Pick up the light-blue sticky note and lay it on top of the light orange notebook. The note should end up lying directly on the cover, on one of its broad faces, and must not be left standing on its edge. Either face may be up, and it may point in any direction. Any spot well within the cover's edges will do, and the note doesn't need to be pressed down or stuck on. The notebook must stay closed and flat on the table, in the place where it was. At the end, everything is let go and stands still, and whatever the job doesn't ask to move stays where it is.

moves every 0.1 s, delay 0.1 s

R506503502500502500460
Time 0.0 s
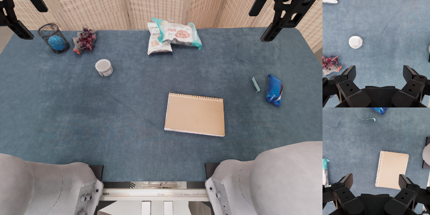C564 R554558328498600497501497400085e558470211 L430555326501600502502502400085e432471207

R513507503500504500460
R522512506500511500460
R529518507500518500464
R534525508500524499474
R535529508499527499483
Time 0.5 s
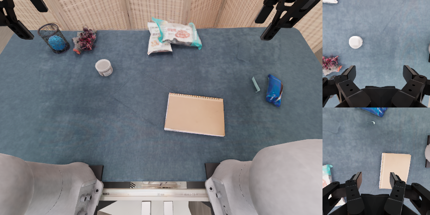C564 R560560329497600499487499401043e556469213 L430555326501600502502502400085e432471207

R534532508499528498493
R534533509499528498500
R533534508498529498500
R533535508498529498500
R532537508498529498500
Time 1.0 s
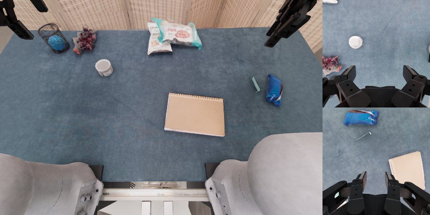C564 R572569333497600500454499411036e553467221 L430555326501600502502502400085e432471207

R531539507498529498500
R530541507498528499500
R529543506498528499500
R527544506498529499500
R525546506498529499500
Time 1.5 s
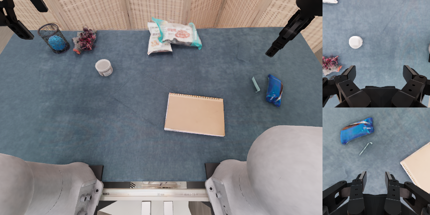C564 R582582335498600501426499433036e554464234 L430555326501600502502502400085e432471207

R523547506498529499500
R521549505498529499500
R519551505498529499500
R517552504498529499500
R514554504498528499500
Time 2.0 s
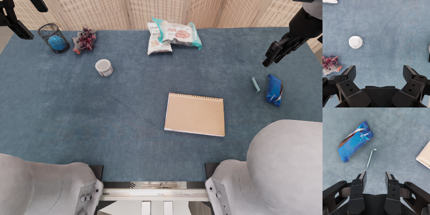C564 R590597337499600501407500463036e558463249 L430555326501600502502502400085e432471207

R511554504498526499500
R508546503498520499500
R506541503498513500500
R505536503499507500500
R505531504499504500500
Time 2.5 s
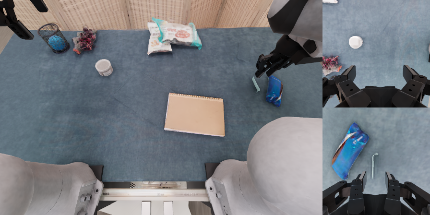C564 R593611337500600500401500485036e563465264 L430555326501600502502502400085e432471207

R504528504499503500500
R503524504
R503521504
R502519504
R502518504
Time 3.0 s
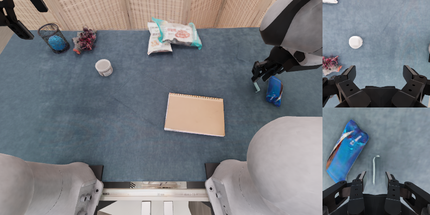C564 R594618338500600500401500486036e566467271 L430555326501600502502502400085e432471207

R502517503
R502517503
R502515503
R502512503
R501509503
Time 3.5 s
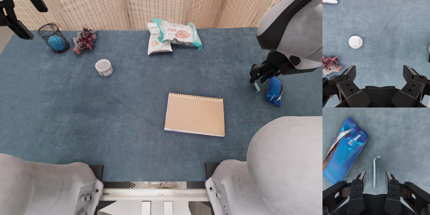C564 R594621338500600500401500486036e568468275 L430555326501600502502502400085e432471207

R501507503
R501507502
R500506502
R500505501
R499503501
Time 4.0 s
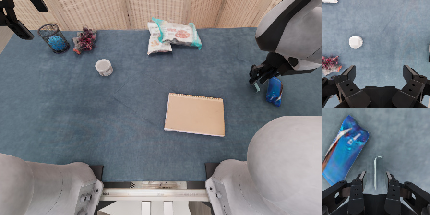C564 R594623338500600499401500487036e568469276 L430555326501600502502502400085e432471207

hold
hold
hold
hold
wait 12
R501498499500499500485
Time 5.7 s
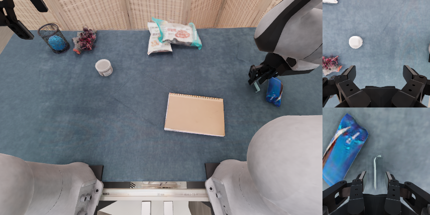C564 R594623339500600499401500488036e569470277 L430555326501600502502502400085e432471207

R501497498500498500485
R501498498500498500467
R501499498500498500477
R500499497500498500479
R500500497500498500487
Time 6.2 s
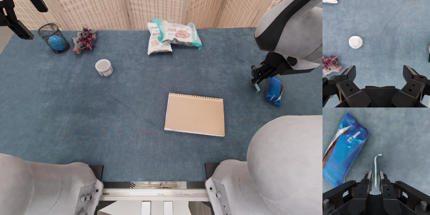C564 R595623339500600500401500488004e568469277 L430555326501600502502502400085e432471207

R500500497
R500500497
R501500497
R501500498
hold
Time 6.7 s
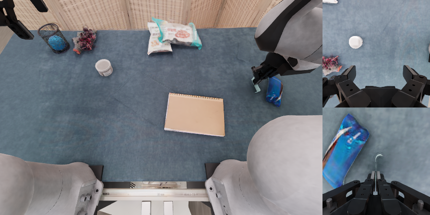C564 R595623338500600500401500486003e568469277 L430555326501600502502502400085e432471207

hold
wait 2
R500493501
R500486501
R497468499500498500498
R493452496499496500498
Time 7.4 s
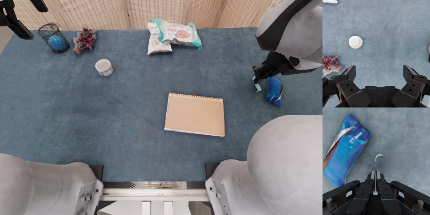C564 R595620339500600501401501486003e567468273 L430555326501600502502502400085e432471207

R482449489498492506498
R471452484497488511498
R469466483497490512498
R472480485497492510498
R478491488497495508498
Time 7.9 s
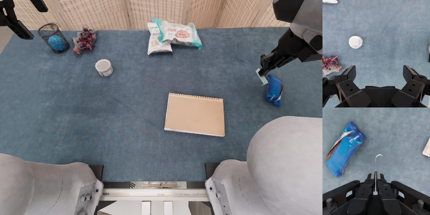C564 R588605336491600499403491475003e561464259 L430555326501600502502502400085e432471207

R482497490497496506498
R485498493497497505498
R486498494497497505498
R486497495498498505498
R488496495498498505498
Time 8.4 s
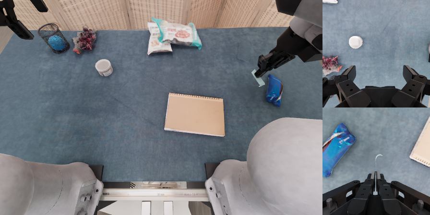C564 R584605333486599496405486472003e560463256 L430555326501600502502502400085e432471207

R491497496498499504498
R493497497498499503498
R495498498
R495498498
R496498498
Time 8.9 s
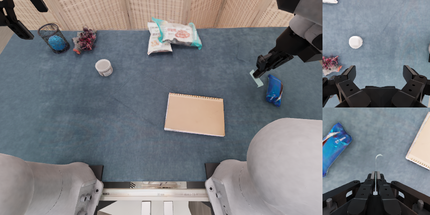C564 R583605332484599496406484470003e560463255 L430555326501600502502502400085e432471207

R496498499
R497498500
R498498501
R499499501
hold
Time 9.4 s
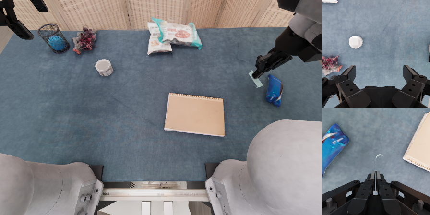C564 R581604332483598494406482470003e560463255 L430555326501600502502502400085e432471207

R501500502
R501500502
hold
hold
hold
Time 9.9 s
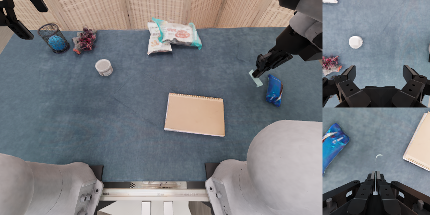C564 R581604332483598495406482470003e560463255 L430555326501600502502502400085e432471207

hold
R490500495499498503498
R480499490498496506498
R468498485497494509498
R460497481497493510498
R457496478497493510498
R455497475497493510498
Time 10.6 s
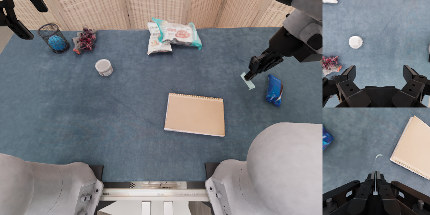C564 R571604328472595488411470466003e559463254 L430555326501600502502502400085e432471207

R455498473497493510498
R455499473497493509498
R455500473497493509498
R455501473497492509498
R456502473496492509498
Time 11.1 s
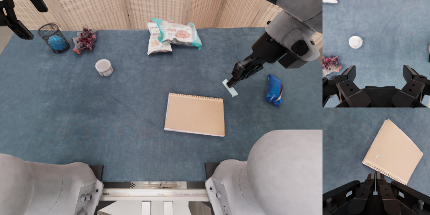C564 R553603320460589480420455461003e558463251 L430555326501600502502502400085e432471207

R457505473495492510498
R457508473494491511498
R460511475494491511498
R464520477492490512498
R470526479491490512498
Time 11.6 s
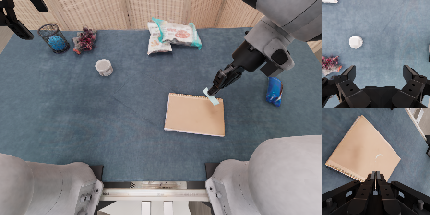C564 R537604311449581469432441456003e557463255 L430555326501600502502502400085e432471207

R479526484491491510498
R487528491492493508498
R492528497494495505498
R494527499496496504498
R496522499497497502498
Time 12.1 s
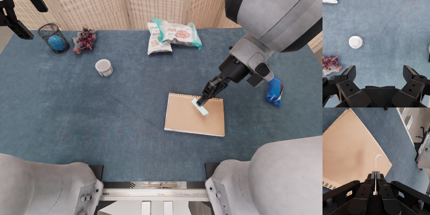C564 R531611307444572459443431456003e557465267 L430555326501600502502502400085e432471207

R497520499
R499518500
R499518500
R500516501
R501517500
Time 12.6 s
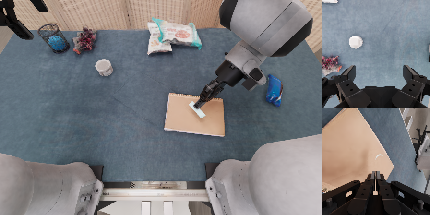C564 R530615307443570457445428457003e557468275 L430555326501600502502502400085e432471207

R501517500
R501515500
R501515500
R501514500
R501512500
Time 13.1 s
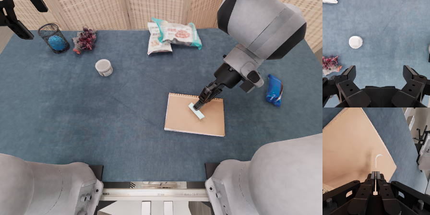C564 R530618307443570457445428457003e557469278 L430555326501600502502502400085e432471207

R501511500
R501509500
R501509500
R501509500
R501507499
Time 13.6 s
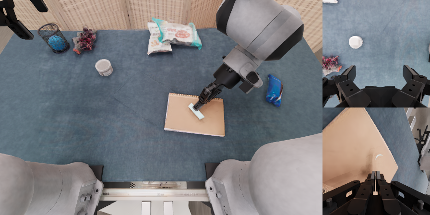C564 R530619307444570457445429457003e557469279 L430555326501600502502502400085e432471207

R500505499
R501503499
hold
hold
hold
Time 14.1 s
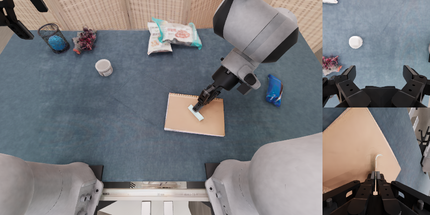C564 R530621306445571456444430456003e557470280 L430555326501600502502502400085e432471207

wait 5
R500499500500500500514
hold
hold
R500499500500500500493
R500499500500500500490
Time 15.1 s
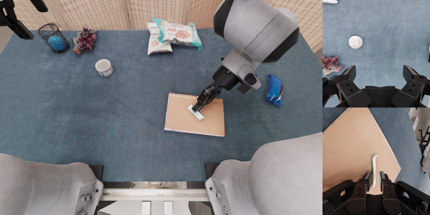C564 R530621307444571457444429456014e557470280 L430555326501600502502502400085e432471207

R500499500500500500493
hold
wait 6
R502499502
R505499503
R510498507
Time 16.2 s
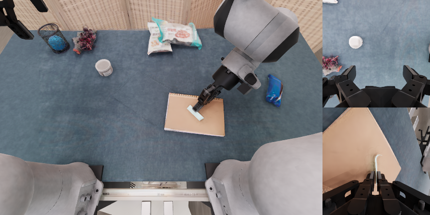C564 R530621307444571457444430456006e558470280 L430555326501600502502502400085e432471207

R514498509
R520493512
R524489513
R525476513498499500520
R524465512498499500520
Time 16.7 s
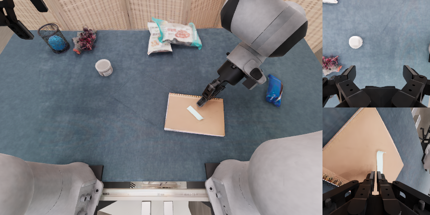C564 R536618312444571459444430455009e559469278 L430555326501600502502502400085e432471207

R520450509497499499540
R517440507497499498540
R512452502497500498540
R508469498498500497540
R505486494497500497540
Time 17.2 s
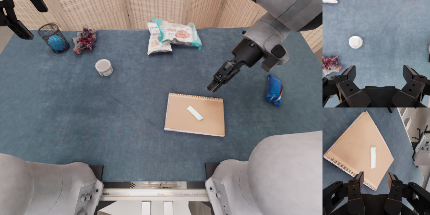C564 R540602318442571459445430455055e560466270 L430555326501600502502502400085e432471207

R504496491496499497530
R504501489496499498521
R504501489496499498512
R503501492497500498500
R502500496
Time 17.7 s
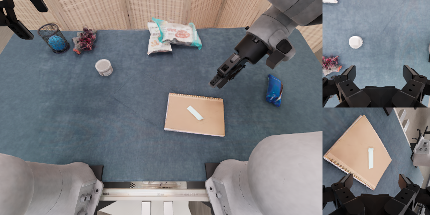C564 R541601316444571457445429456085e560465267 L430555326501600502502502400085e432471207

hold
hold
R498499501
R499499501
hold
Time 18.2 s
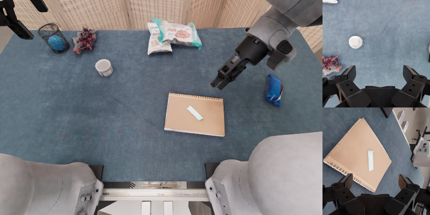C564 R541601315444571456444429457085e560465267 L430555326501600502502502400085e432471207

hold
hold
hold
hold
hold
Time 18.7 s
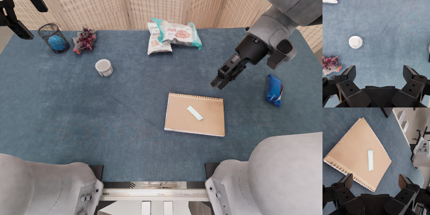C564 R542601315444571457444430456085e560465266 L430555326501600502502502400085e432471207

hold
hold
hold
hold
hold
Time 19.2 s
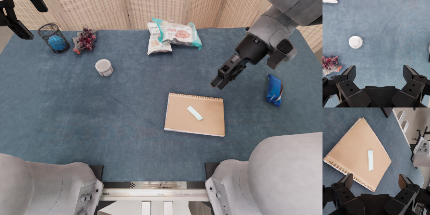C564 R542601315444571457444430456085e560465266 L430555326501600502502502400085e432471207

hold
hold
hold
hold
hold
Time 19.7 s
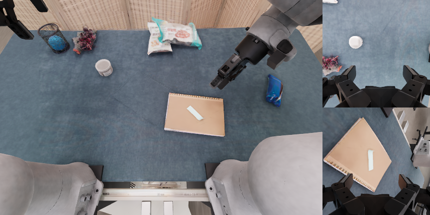C564 R542601315444571457444430456085e560465266 L430555326501600502502502400085e432471207

done
